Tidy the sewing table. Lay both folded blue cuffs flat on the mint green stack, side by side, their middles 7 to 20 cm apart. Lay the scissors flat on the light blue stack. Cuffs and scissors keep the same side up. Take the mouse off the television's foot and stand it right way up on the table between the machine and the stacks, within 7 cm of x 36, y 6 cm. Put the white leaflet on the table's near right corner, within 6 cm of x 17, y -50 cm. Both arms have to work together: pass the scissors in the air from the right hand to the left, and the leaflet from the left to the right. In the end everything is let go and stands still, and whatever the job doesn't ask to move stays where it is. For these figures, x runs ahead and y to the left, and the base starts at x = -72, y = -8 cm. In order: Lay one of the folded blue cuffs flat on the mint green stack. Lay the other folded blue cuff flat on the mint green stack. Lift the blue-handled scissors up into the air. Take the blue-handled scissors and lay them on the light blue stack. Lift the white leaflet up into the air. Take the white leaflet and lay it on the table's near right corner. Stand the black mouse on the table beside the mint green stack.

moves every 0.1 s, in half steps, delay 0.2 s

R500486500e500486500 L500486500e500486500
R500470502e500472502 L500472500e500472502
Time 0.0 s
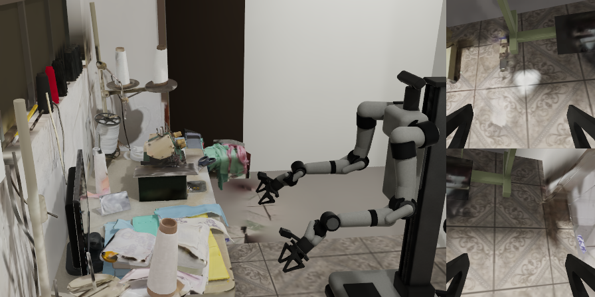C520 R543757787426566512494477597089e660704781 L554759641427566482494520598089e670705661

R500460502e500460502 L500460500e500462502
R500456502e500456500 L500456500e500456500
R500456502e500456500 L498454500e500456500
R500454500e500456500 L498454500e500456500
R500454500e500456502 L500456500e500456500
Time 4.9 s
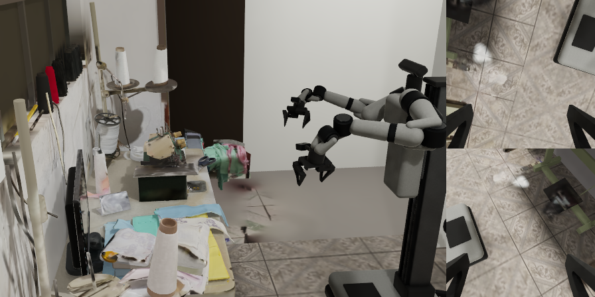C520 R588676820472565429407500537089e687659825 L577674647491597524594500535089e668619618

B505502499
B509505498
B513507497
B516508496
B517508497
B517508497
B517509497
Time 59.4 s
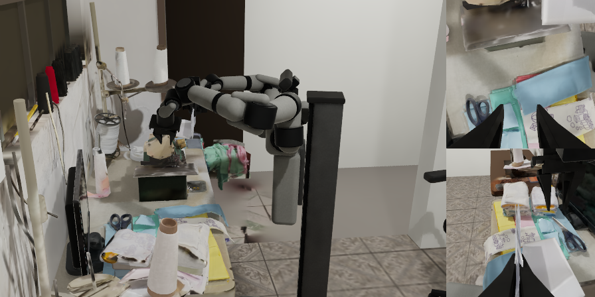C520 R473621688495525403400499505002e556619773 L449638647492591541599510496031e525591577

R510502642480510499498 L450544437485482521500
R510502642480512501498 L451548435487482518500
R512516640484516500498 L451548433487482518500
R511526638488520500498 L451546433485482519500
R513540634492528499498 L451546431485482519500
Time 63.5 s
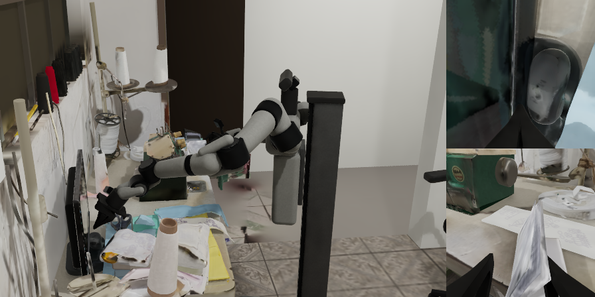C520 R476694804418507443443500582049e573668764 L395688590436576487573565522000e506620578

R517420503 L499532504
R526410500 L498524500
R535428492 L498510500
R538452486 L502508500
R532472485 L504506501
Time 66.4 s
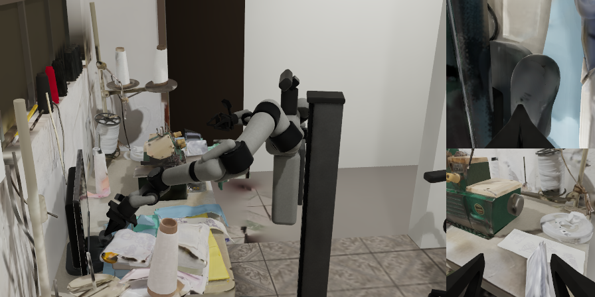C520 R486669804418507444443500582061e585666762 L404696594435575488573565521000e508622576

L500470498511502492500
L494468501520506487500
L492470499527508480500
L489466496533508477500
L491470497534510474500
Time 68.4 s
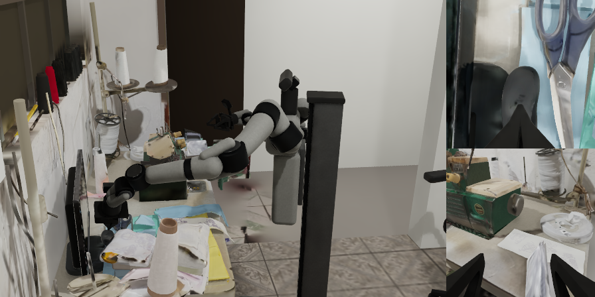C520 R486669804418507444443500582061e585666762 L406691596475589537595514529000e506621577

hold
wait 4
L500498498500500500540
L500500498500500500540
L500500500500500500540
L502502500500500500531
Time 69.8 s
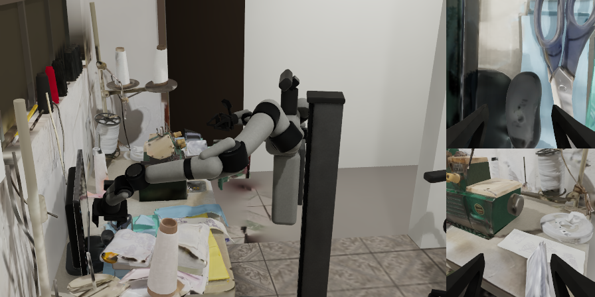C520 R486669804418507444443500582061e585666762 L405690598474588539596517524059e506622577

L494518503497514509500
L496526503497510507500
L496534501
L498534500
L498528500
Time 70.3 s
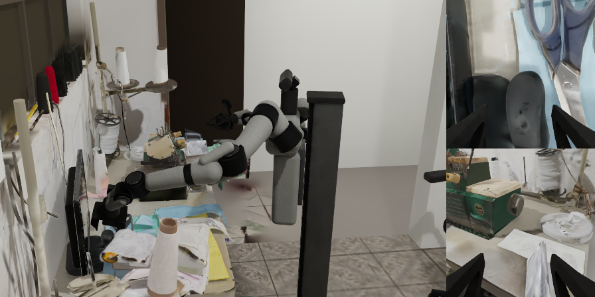C520 R486669804418507444443500582061e585666762 L405695598474588540596523513059e505625577

L498514500
L496504501
hold
hold
hold
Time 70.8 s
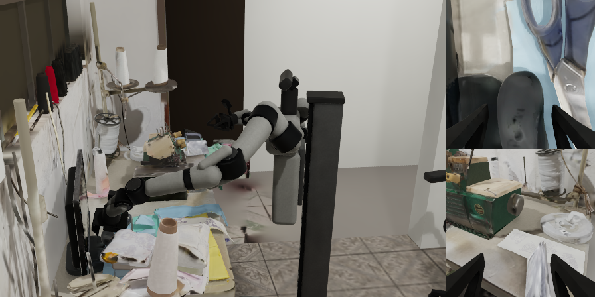C520 R486669804418507444443500582061e585666762 L405699598474588540597523513059e504627578

hold
hold
hold
hold
L500500498500502500475
L500502500500502500475
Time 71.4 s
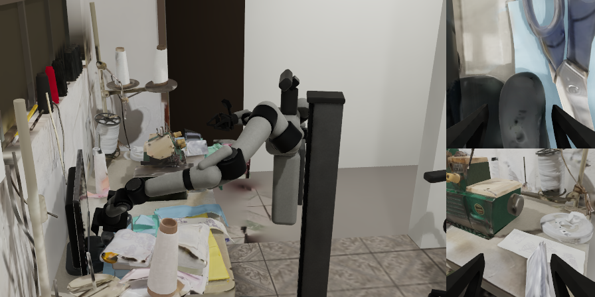C520 R486669804418507444443500582061e585666762 L404699598473588540596524513059e504627578

L502502500500500500486
L502502502500500500491
L502502500500500500491
L504500499502500500491
L506478499
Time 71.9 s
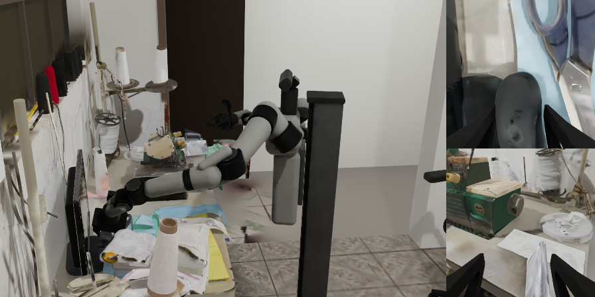C520 R486669804418507444443500582061e585666762 L404699597472588540596525513045e504627578

L509456503
L512434512500496498490
L511416521500492498490
L516432552503486495490
L522464576505478493490
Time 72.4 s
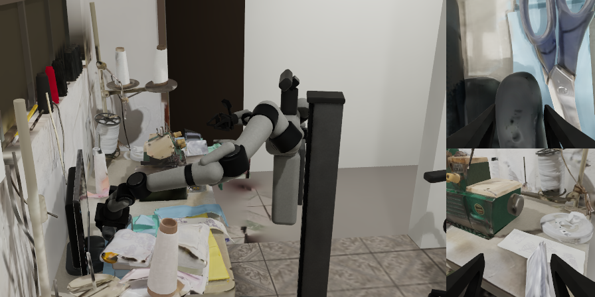C520 R486669804418507444443500582061e585666762 L406693600473588540596523515044e506624576

L526486591507474491490
L529490595507474491490
L529488607507470493490
L530484625509468493490
L531490625509472493490
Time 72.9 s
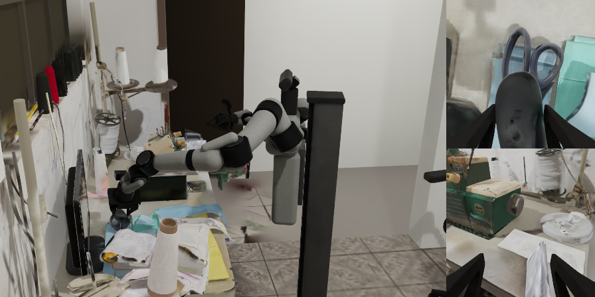C520 R486669804418507444443500582061e585666762 L413688618471588537591514538044e508618577

L532498612507474495490e469538523
L527500595506476499490e471546521
L528506589506480499490
L528516577503484495490
L521514570504484497490
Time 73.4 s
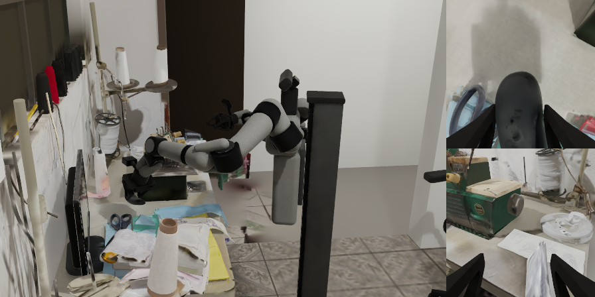C520 R486669804418507444443500582061e585666762 L419687644464587534579509561044e501624582

L513524559504488499490
L511538547504492501490
L509546529
L504544514
L499534506
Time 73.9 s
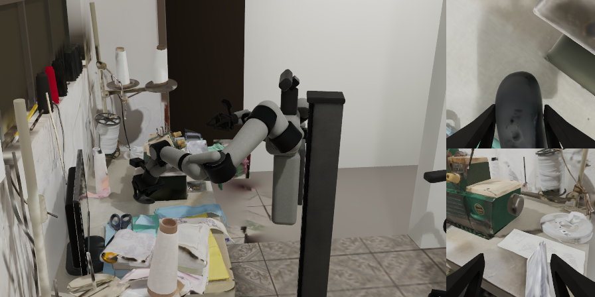C520 R486669804418507444443500582061e585666762 L424695658461587532572507569044e497635587

L499526506
L499512506
L499502504
hold
L500498502
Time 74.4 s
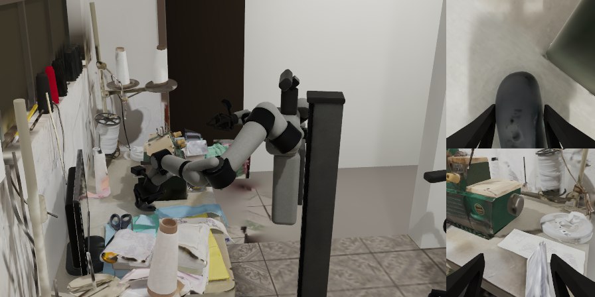C520 R486669804418507444443500582061e585666762 L424702659461587531571507570044e496639589

L501498504
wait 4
L500496500500500498519
L500496500500500498519
L500478500500500500514
L500458500
L501430492502504500500
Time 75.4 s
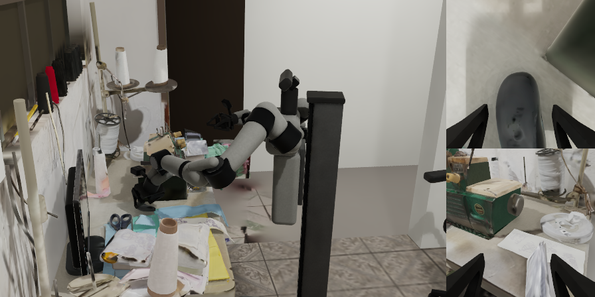C520 R486669804418507444443500582061e585666762 L424702660462587532571506570061e496638589

L499412482502506502500
L499416470504510501500
L503430467504514501500
L503448465504514501500
L501456469502510502500
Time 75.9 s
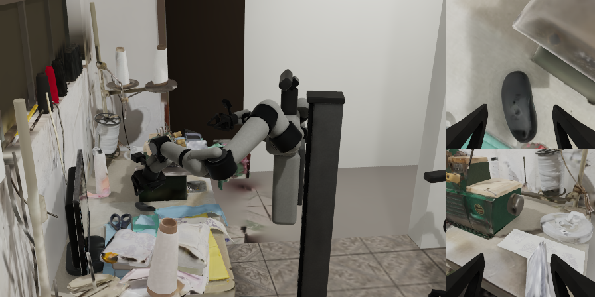C520 R486669804418507444443500582061e585666762 L426688659466586538577502564061e498630585

L501466480502508502500
L500468486502506502500
L496478490
L495486495
L496488499
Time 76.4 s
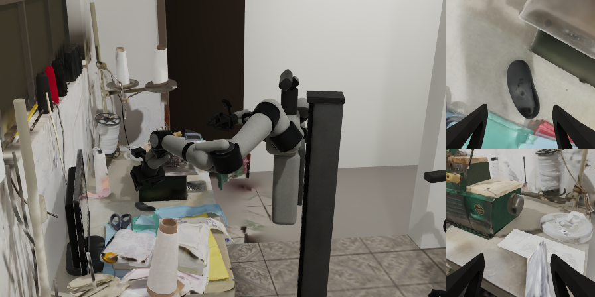C520 R486669804418507444443500582061e585666762 L427681653471586543581499558061e502624581

L498490498
L496490499
L498492498
L498494498
L500496498
hold
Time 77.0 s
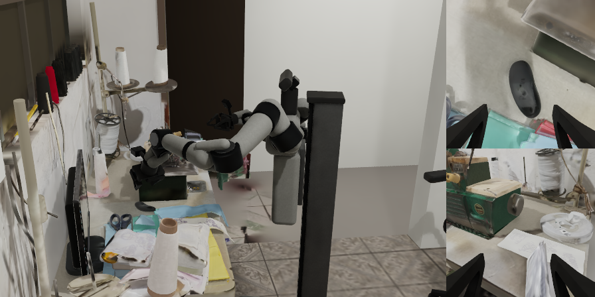C520 R486669804418507444443500582061e585666762 L427680653470585543582499558061e502623581

hold
hold
hold
hold
hold
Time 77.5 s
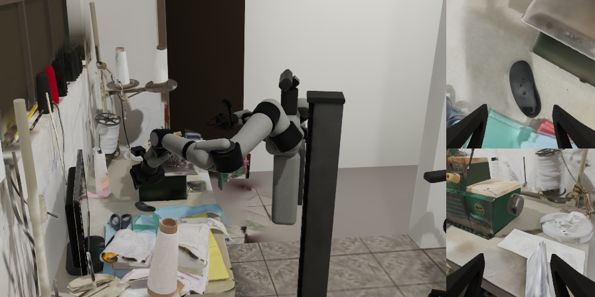C520 R486669804418507444443500582061e585666762 L427680653470585543582499558061e502623580

hold
hold
hold
hold
hold
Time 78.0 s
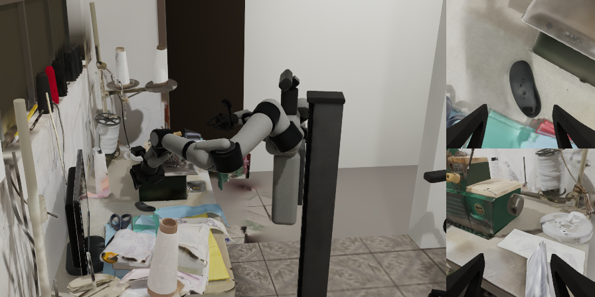C520 R486669804418507444443500582061e585666762 L427680653470585543582499558061e502623580

hold
hold
hold
hold
hold
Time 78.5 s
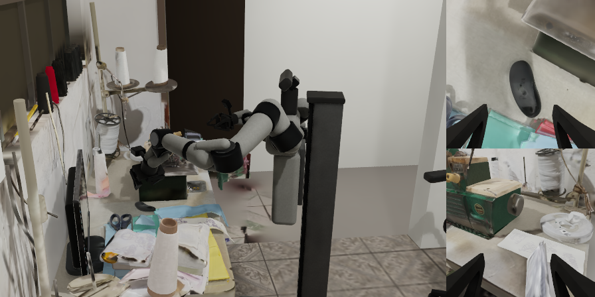C520 R486669804418507444443500582061e585666762 L427680653470585543582499558061e502623580

done
